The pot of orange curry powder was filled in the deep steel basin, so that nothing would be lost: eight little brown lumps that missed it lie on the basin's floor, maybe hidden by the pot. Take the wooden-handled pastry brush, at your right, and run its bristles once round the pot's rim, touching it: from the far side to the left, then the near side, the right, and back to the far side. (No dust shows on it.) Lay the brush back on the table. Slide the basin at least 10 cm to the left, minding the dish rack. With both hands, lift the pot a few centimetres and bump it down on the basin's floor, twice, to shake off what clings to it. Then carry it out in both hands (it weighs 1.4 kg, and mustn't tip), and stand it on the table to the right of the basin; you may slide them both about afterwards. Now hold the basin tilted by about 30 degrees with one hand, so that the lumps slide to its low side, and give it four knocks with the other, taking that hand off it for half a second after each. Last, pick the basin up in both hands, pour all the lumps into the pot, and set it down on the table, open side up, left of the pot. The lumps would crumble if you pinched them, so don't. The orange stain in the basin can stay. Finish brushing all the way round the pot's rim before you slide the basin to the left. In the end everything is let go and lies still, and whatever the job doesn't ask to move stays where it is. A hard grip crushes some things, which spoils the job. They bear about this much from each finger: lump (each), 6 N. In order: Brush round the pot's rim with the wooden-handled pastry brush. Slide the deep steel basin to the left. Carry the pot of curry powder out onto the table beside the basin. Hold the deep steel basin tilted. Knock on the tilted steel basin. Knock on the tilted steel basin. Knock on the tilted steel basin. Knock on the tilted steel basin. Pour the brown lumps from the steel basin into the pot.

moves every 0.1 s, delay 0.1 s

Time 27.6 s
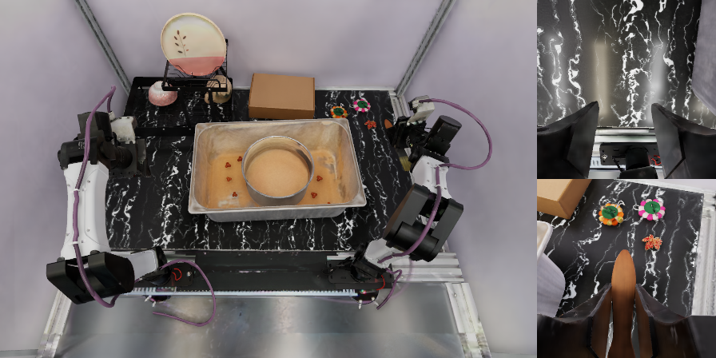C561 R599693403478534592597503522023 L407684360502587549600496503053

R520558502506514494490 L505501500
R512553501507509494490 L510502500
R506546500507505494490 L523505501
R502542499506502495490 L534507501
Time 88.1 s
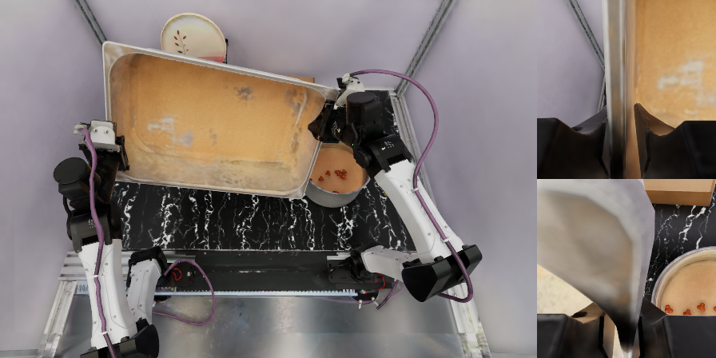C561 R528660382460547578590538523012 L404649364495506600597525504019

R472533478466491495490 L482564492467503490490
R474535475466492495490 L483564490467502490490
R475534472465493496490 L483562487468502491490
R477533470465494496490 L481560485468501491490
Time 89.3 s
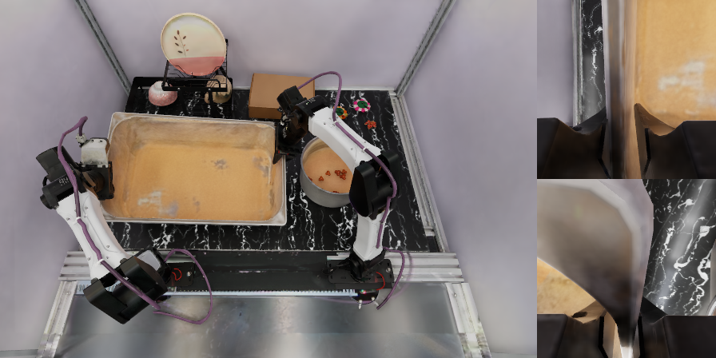C561 R505703378464593510593536505012 L384691350487579559599513503019

R505510470478502496490 L500545492482504489490
R508502474485502497490 L505539494490504491490
R510498479490501498490 L507536497495504493490
R511503479491501498490 L508541496495504492490
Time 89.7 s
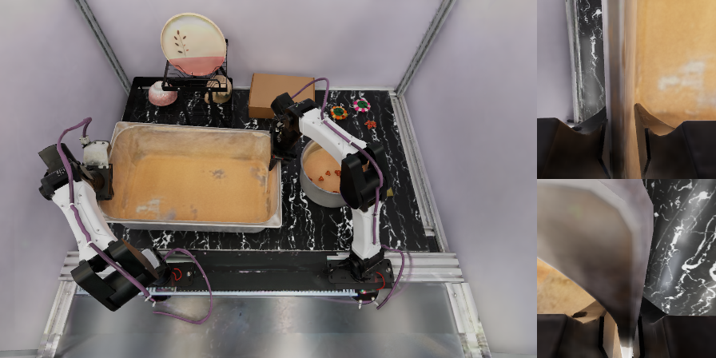C561 R503710376464593501593536501012 L381697350488585551599513502019

R512511478490501498490 L508547496494504492490
R512517478490501498490 L509549497494504491490
R512521479489501497490 L509550498495504490490
R513519479489501496487 L511545499495505490490
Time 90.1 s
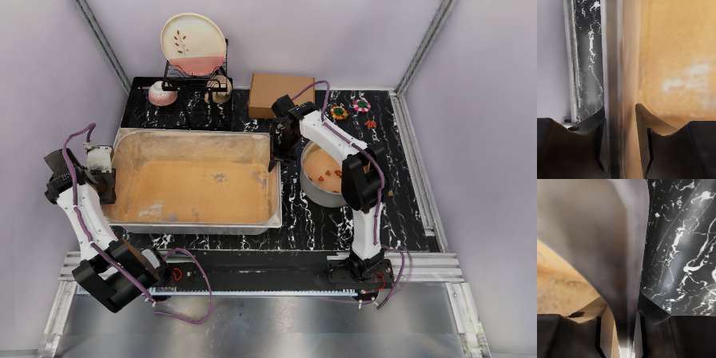C561 R503711376463593503593537501015 L380701349487586550599514503022

R515520478488500495485 L513543496495504489478
R516521478487500494536 L515539495494504488529
R516521478487500494536 L515537495494504488528
R517521477486500493532 L516535495494504487526
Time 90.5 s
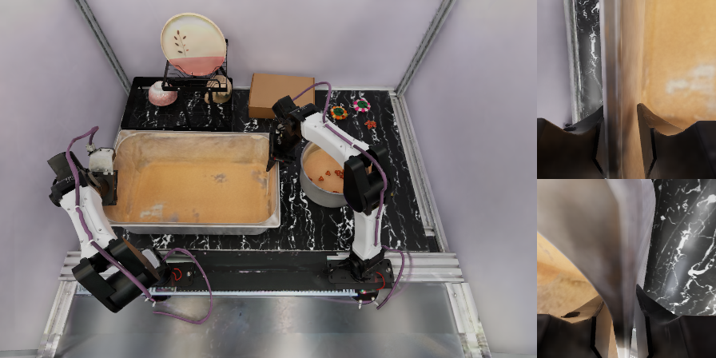C561 R500710377458590505591542502034 L377704350482584550598519504037

R528523471484500486500 L531539493493506480500
R534525467482501483500 L536541492493507477500
R537527465481501481500 L539542491493507475500
R536526466481501481500 L540541491493508475500
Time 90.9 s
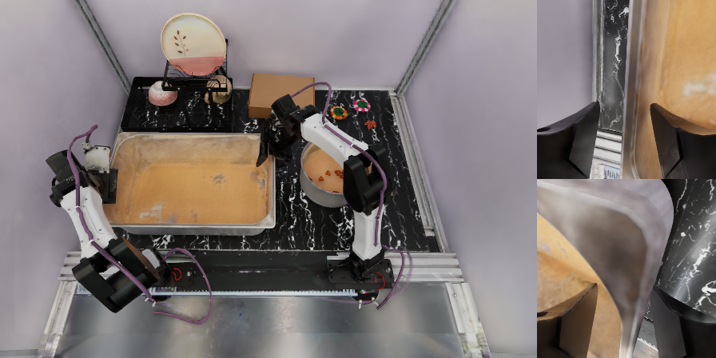C561 R497710378452587507588548504052 L374704350475583550596526505051

R543504466484501479517 L544520488494507474517
R548483465486501479517 L547493487497508476517
R554461465492502476513 L546466489501508477513
R555441470499502475500 L543446492505507478500
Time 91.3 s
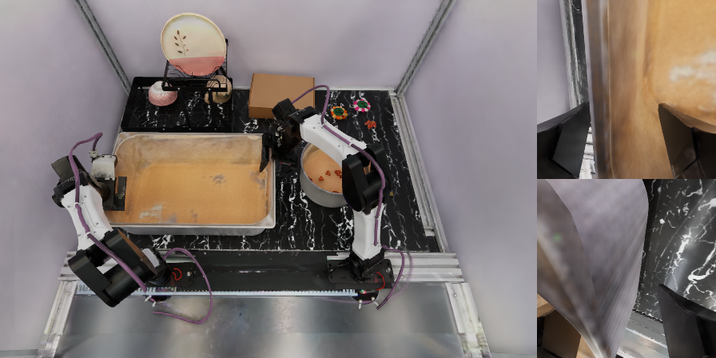C561 R503713376461592503592539500068 L378710346484590542599516503068

R557426476508503472500 L539436497509506479500
R559418478514504470500 L540436498510507478500
R556423479519505468500 L538440500512507479500
R552433477520506467500 L536444503514507480500
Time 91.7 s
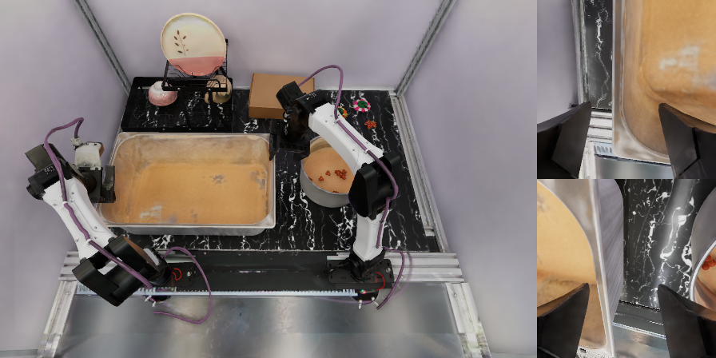C561 R511694379477595520597523501069 L379690345488587547599512504068

R536456473513503473500 L530456503513506484500
R524473473506501479500 L525464504512504488500
R522487475499501484500 L525477504510505488500
R523492477496502487500 L526486505508506488500
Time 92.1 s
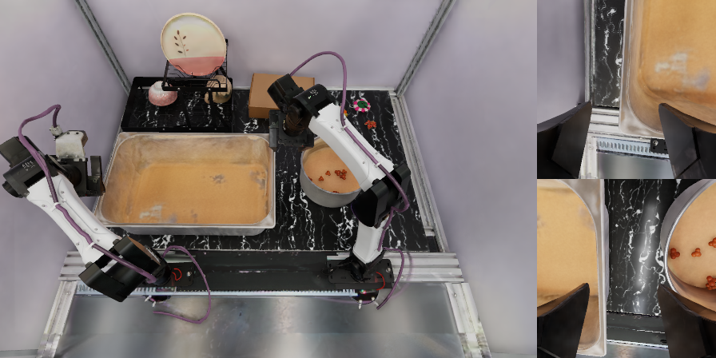C561 R513682378491592539600507505069 L378677345488583554599510506068

R525494478494503489500 L528492506507507487500
R525495478494503490500 L528493506507507487500
R524495478493503490500 L528492507507507488500
R523495478493502491500 L527492507507507488500
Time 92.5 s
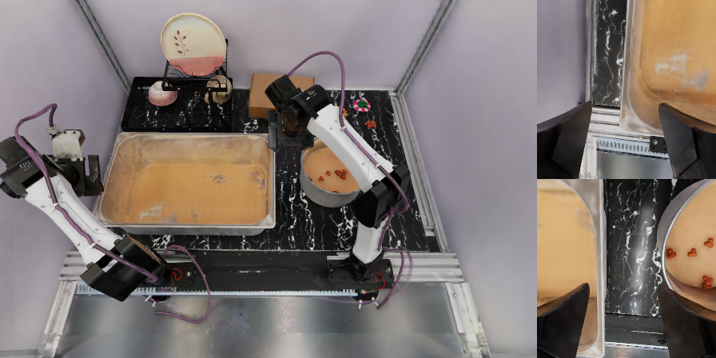C561 R514681378494591540600505505069 L378677344488583555599509507068

R522495478493502491500 L525493507506507489500
R520499479493501492500 L522494507506506490500
R517502479492501493500 L518496507505505492500
R514502482493500494500 L513497507505504494500
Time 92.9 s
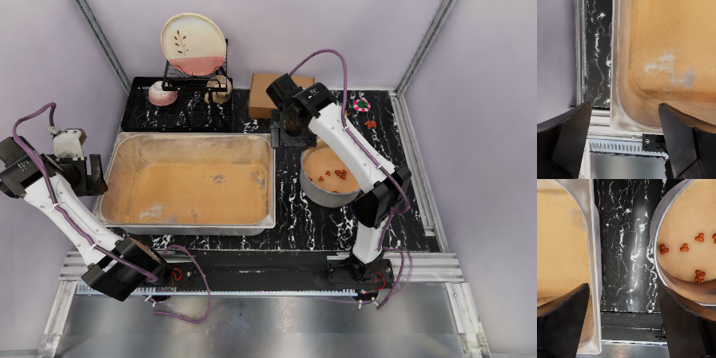C561 R516679376497592540600502503069 L382675344494582557600504504068

R511501484494500495500 L509497506504503496500
R508500488496500497500 L505498505503502498500
R505499492 L502498504
R502499496 L500499502
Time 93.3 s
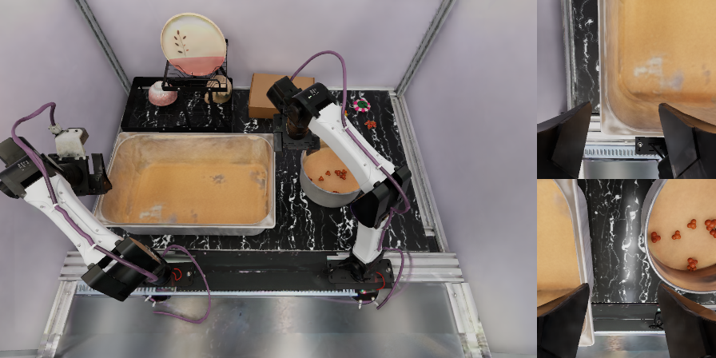C561 R519680372502594535600497502069 L385675345500580559600499502068

hold
hold
hold
hold
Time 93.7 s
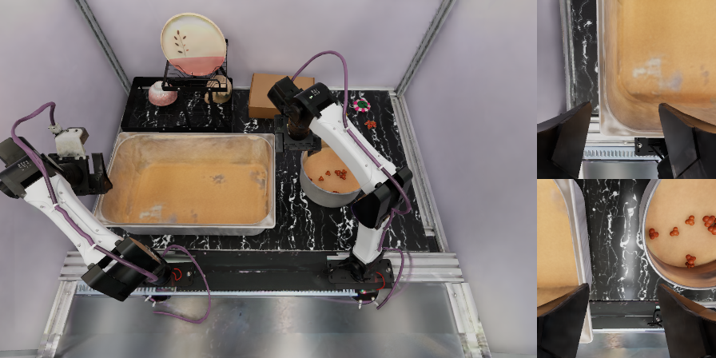C561 R520679372502594535600497502069 L385675346500580560600499501068

R499501501
R499501501
R499501501
R499501501
R499501501
R499501501
R499501501
R499501501
R499501501
R499501501
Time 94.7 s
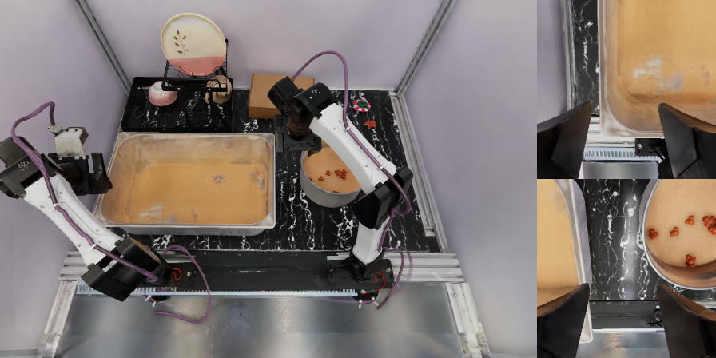C561 R520679372502594535600497502069 L384675346500580560600499502068

hold
hold
hold
hold
hold
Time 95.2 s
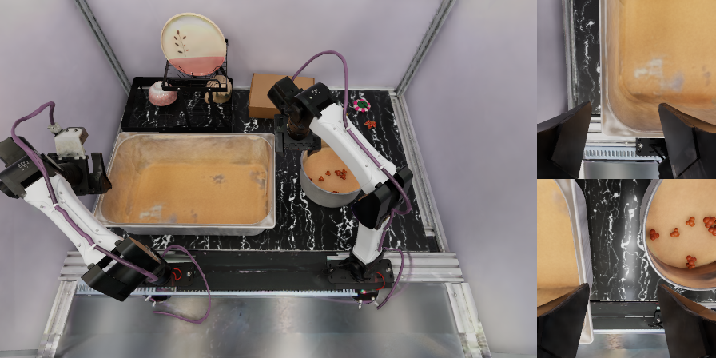C561 R519679372502593535600497502069 L384675346499580560600499502068

hold
hold
hold
hold
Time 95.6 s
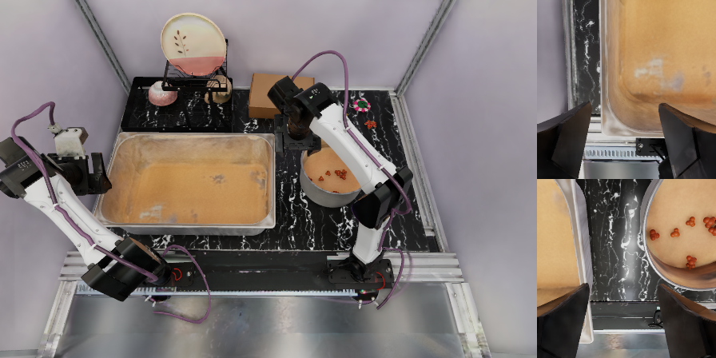C561 R519679372502593535600497502069 L384675346499580560600499502068

done
